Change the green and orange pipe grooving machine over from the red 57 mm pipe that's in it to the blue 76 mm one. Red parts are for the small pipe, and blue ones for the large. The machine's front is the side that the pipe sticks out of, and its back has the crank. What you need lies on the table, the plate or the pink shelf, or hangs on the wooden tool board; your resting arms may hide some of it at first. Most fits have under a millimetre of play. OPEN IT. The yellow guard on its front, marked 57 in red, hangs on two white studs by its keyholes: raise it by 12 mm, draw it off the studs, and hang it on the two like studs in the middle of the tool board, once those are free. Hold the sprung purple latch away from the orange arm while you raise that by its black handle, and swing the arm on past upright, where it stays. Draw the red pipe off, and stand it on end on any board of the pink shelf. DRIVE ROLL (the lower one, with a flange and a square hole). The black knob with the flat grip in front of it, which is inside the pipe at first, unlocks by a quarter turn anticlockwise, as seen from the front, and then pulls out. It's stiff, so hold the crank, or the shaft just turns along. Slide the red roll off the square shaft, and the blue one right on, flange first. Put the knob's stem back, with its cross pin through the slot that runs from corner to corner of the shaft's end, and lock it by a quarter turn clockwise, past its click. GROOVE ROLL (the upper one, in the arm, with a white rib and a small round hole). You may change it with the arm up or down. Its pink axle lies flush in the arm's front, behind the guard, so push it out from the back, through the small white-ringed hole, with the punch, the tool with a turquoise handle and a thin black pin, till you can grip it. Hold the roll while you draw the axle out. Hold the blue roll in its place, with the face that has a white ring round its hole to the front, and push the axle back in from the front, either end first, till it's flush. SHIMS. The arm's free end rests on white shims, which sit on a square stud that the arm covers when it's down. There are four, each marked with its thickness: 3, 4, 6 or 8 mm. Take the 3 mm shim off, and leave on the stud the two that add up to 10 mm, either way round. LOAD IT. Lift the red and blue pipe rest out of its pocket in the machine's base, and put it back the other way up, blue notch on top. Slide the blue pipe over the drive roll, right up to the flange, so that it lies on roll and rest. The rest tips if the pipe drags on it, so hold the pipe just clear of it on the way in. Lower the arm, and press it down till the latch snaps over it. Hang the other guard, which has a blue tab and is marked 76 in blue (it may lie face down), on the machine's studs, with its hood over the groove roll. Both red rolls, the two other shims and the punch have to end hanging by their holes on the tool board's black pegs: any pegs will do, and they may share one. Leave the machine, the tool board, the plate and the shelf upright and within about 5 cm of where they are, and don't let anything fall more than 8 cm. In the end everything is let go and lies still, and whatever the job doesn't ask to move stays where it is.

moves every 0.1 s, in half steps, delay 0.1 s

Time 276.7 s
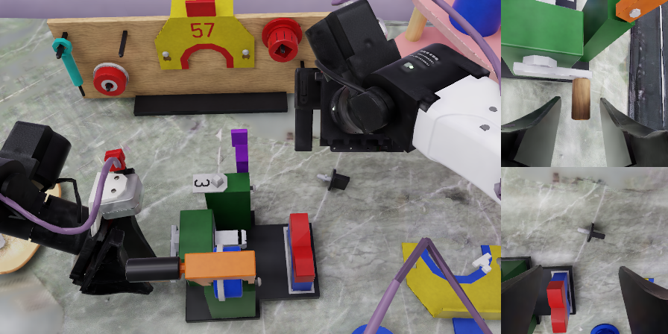C559 R528636343500583555600501499081 L468650299587548487504466406044

R527532391453504505500
R523528402457504504500
R524528396457506504500
R523528392455506505500
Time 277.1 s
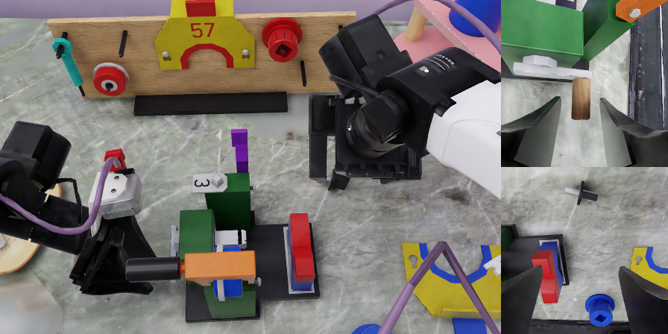C559 R532640332500592540600501498081 L468650299587548487504466406044

R520524401460506504500
R520526397457506504500
R517528394455506505500
R515528401458506503500
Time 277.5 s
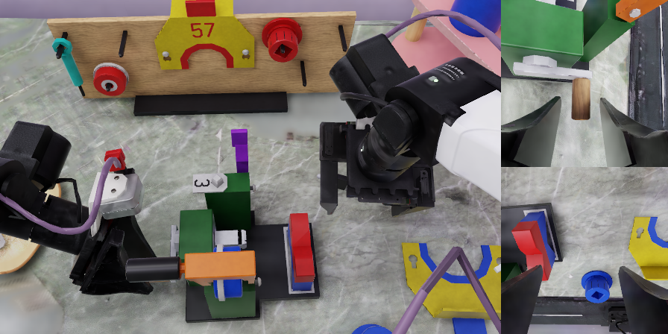C559 R535644321500597525600501496081 L468650299587548487504466406044

R515530395456506502500
R514530393454506504500
R514528399457506504500
R511532396457506504500
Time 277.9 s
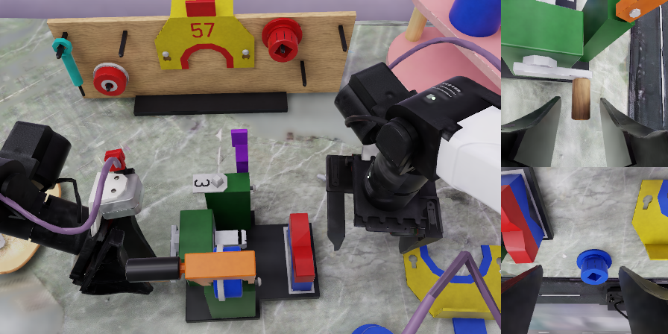C559 R537649310499600509600501495081 L468650299587548487504466406044

R505532398458506505500
R502532403461506506500
R502528411464504503500
R501522422470504501500
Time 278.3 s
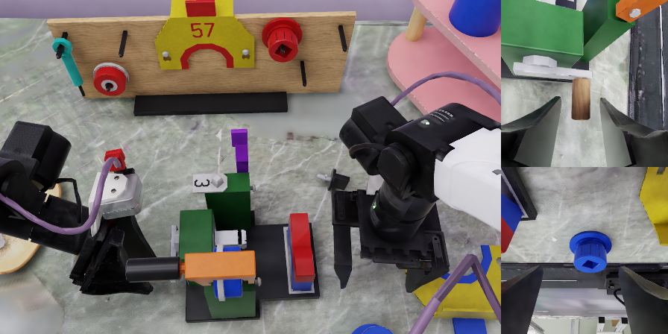C559 R539654300498600495600501494081 L468650299587548487504466406044

R503518431473502499500
R502516439478504498500
R502512445480502498500
R500510449482502499500
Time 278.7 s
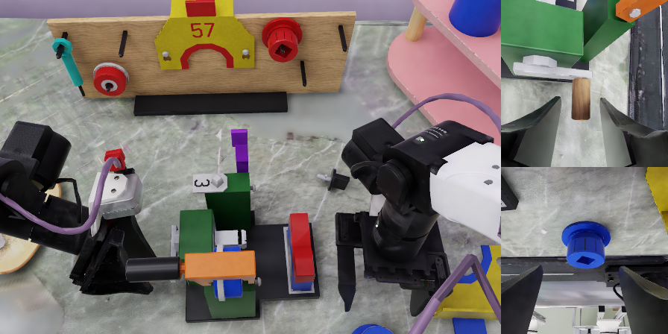C559 R540658293499599485600500493081 L468650299587548487504466406044

R498508453483502501500
R498508456484502500500
R496508457484502500500
R498506456484502500500
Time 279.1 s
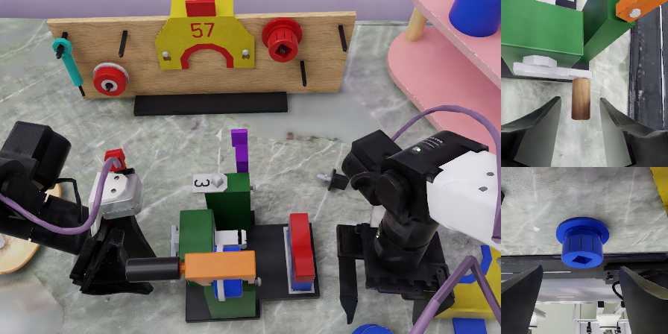C559 R541660289500598481600499493081 L468650299587548487504466406044

R497504461486502499500
R496500467487502500500
R495498471489502499500
R496498470489502499500
